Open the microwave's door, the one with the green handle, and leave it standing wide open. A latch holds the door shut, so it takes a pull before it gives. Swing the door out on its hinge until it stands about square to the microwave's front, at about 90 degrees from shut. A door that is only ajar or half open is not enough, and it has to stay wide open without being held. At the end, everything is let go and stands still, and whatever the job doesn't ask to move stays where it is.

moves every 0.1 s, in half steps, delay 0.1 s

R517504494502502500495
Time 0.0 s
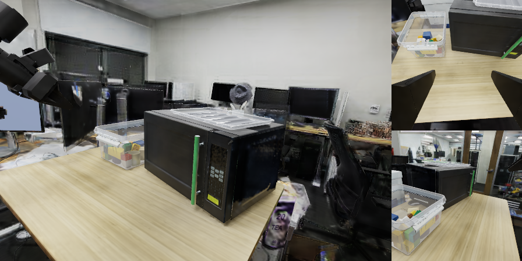C514 R416521377548565559578498438086

R534510489502502498495
R560518482503504495492
R573522479505506495494
R593526475507508494487
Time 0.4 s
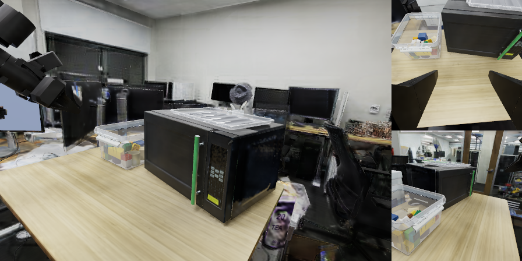C514 R424524375551563559577498436074

R601526475507506494495
R605526476507506494486
R604526481507506493494
R607526484507506493487
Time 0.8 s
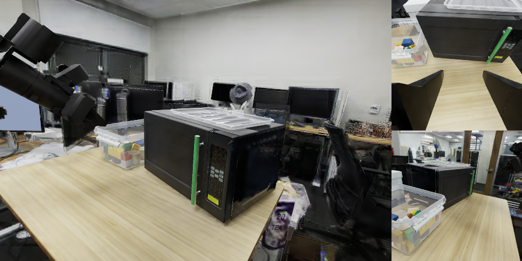C514 R444529370555558560574499432056

R607526486507506494500
R608524488507506494488
R606524491507506494500
R609522492507508494495
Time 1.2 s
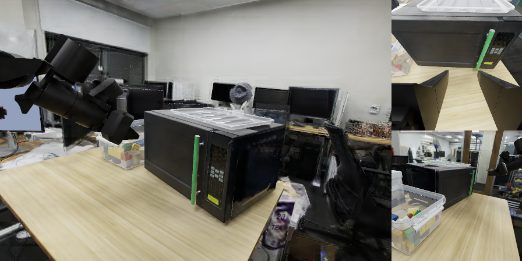C514 R466535367560553560571500429040

R609522496507508494500
R597518496505506495500
R581516498503504495500
R559510498
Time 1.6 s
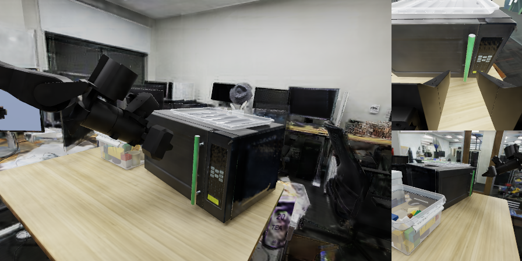C514 R486540366564549559568500426039

R541508500504502497500
R520502500
R508502498
hold
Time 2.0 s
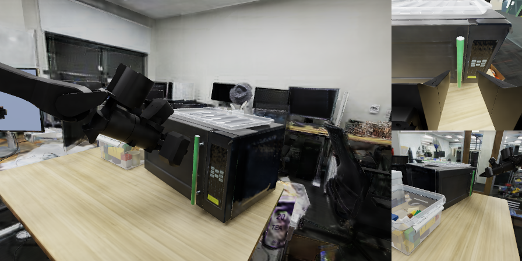C514 R493542366566547559567500426039

hold
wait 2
R513506514
R526518529
R535526540
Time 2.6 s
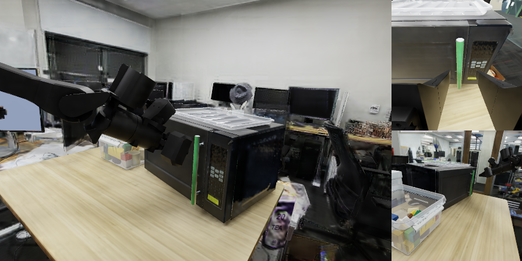C514 R494543368566546560567500426039

R535530542
R534526536
R531520530
R522514520
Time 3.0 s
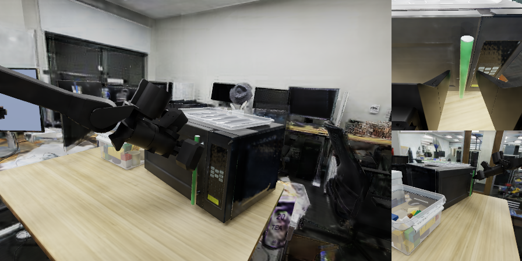C514 R501549376565547559567500426039

R515510511
R506506507500498500460
R503502504500498500460
R500500500500500500476
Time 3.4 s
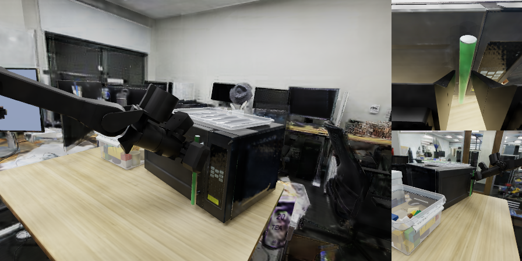C514 R504551378565547560567500426018

R498502500498500500488
R500502500498500500488
R500500500500500500488
hold
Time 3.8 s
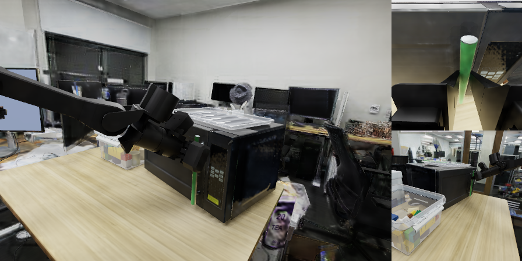C514 R504551378565547559568500426012

R498504502
hold
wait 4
R495500497500502502490
R491502496498504502490
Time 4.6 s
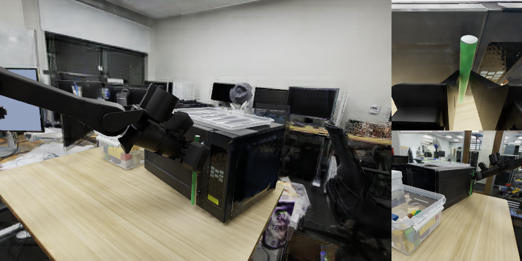C514 R504551378565547559567500426012

R485502489497508505490
R476500484495508505490
R465500479493512507490
R458500476492516512490
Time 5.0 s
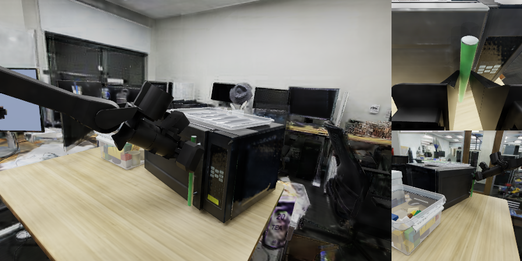C514 R500551375567550554563499423011

R447502472491522514490
R440502467491526514490
R430500467491528516490
R426502466489530518490
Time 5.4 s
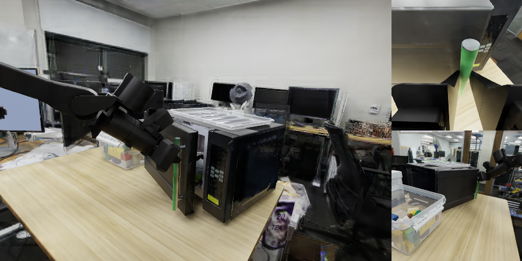C514 R489551369569560540550499414011

R418502470490530520490
R415500474492530520490
R412500479492530520490
R411502484494530520490
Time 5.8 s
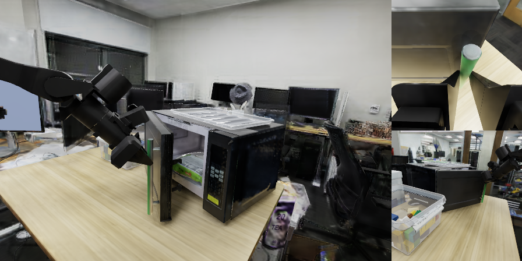C514 R472551363567572521531499405011

R410498490495528517490
R407500495496526519490
R410500498496524519490
R409500502497522517490
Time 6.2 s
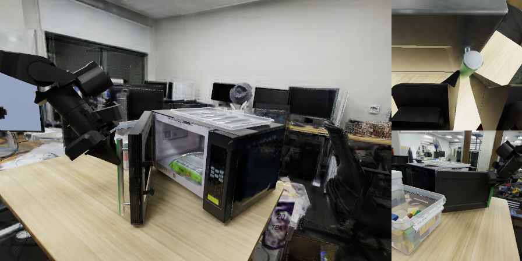C514 R454551361559580505511498401011

R410498508499520515490
R409500515499520515490
R412500520499518515490
R413498524500514512490
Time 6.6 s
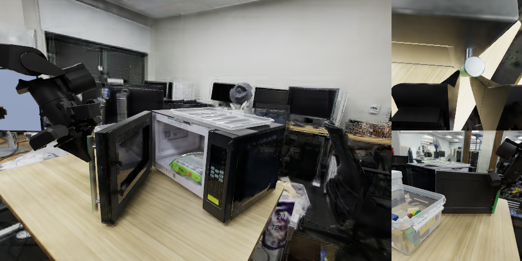C514 R436551364550586496496497400011

R414498530502512510490
R417498533502510510490
R418498539502508508490
R421498545501506506490
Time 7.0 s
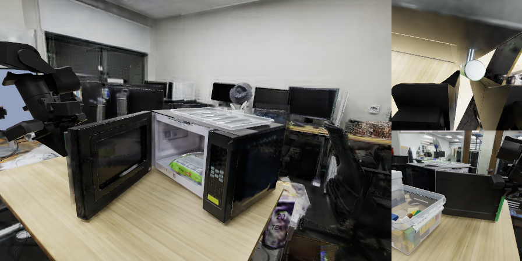C514 R419551370544590491488497401011

R425498550501502504490
R427498552501498504490
R430498557500494502490
R433496561502492502490
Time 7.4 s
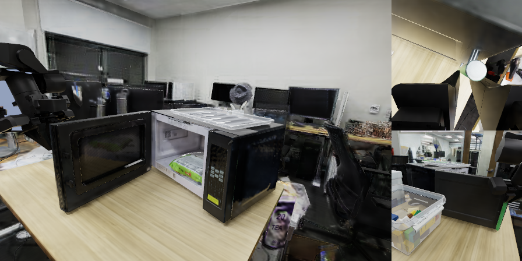C514 R403551379541591490487495401010

R441498561502490500490
R449498559502490500490
R461498551502490500490
R474496544502490498490
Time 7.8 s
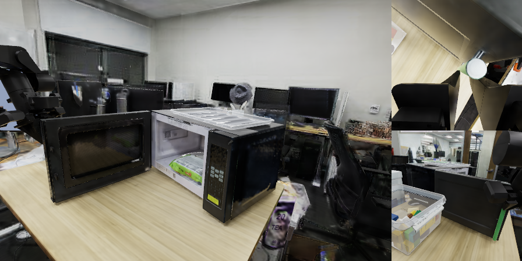C514 R391551390540591493493496400010

R486498531502492498490
R492498522
R500498512
R504498507
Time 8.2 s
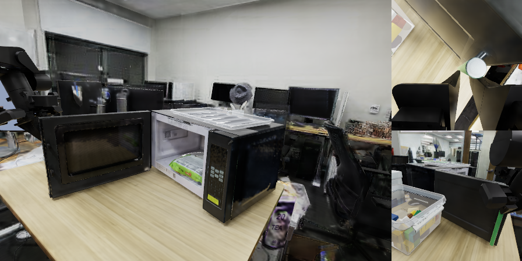C514 R387551395540591495498496400010

R507498505
R507498503
R507498505
R509500502
R507498503
R507500503
R507498503
R507498503502500498521
R507498505502500498521
R507500505502500498518
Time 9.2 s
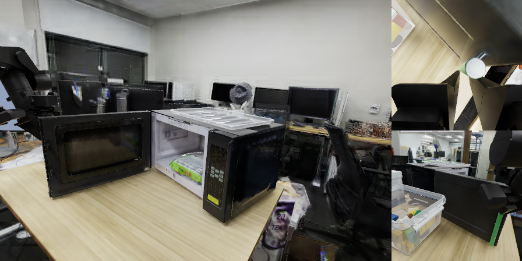C514 R387551396541591496498496400022

R502500500
hold
hold
R490496500500488500500
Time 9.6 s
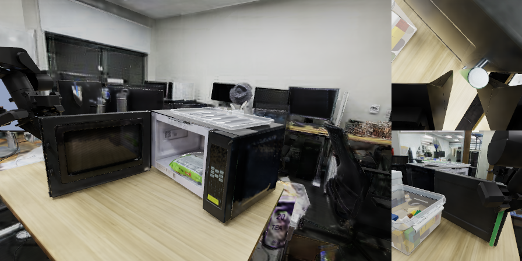C514 R388551397542591496497497400031

R480494502500478500500
R462488502500468498512
R451480502500464498512
R443464501500460498532
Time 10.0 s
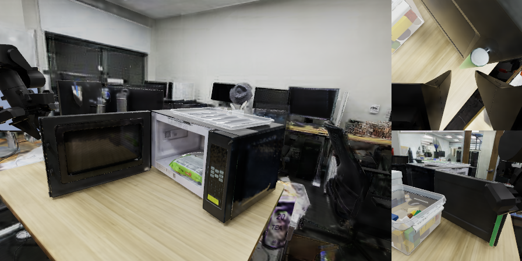C514 R383549397542591503514497401040

R440454504500460498524
R452454504502466498530
R460466502502470498515
R480482500500484498508
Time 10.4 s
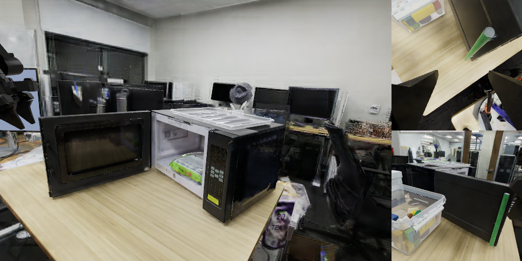C514 R373541398541590514539497408082

R492494500
hold
hold
hold
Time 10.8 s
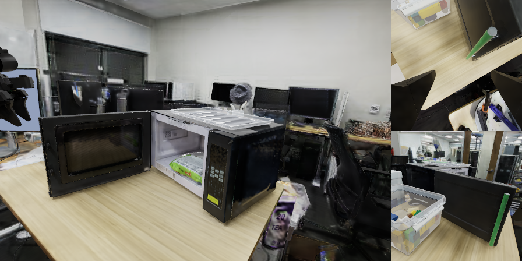C514 R371539398541590516543496410086

hold
hold
hold
hold
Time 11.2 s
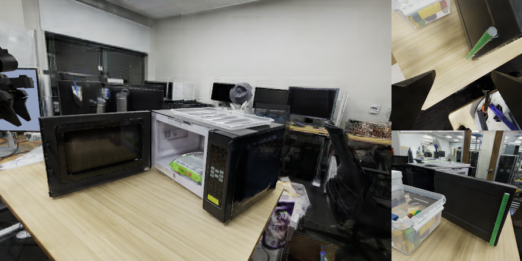C514 R371539398541590516543496410086

hold
hold
hold
hold
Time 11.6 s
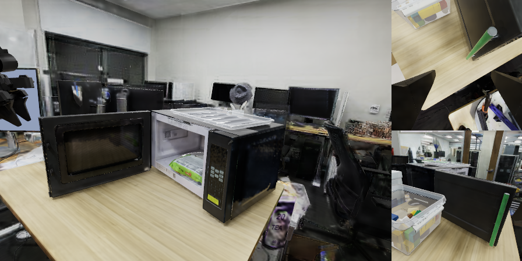C514 R371540398541590516543496410086

hold
hold
hold
hold
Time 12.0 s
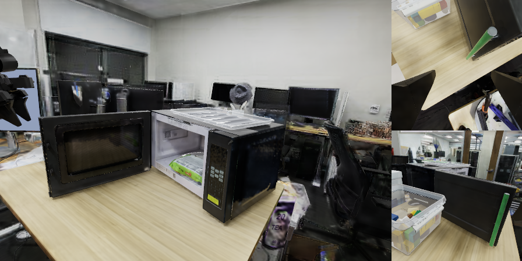C514 R371540398541590516543496410086

done
